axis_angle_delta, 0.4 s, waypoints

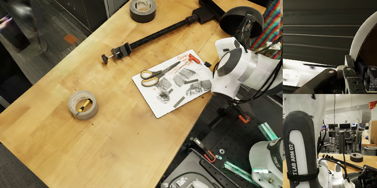R 416 -279 158, 44 -88 19, 9 -17 -98, 4. Camera 220 401 656, 35 -29 -89, -64 -77 0

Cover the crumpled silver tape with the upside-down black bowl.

position: -1.5 2.9 -2.0; rotation: 0.91 0.38 -0.16 2.2; gripper: 0.0
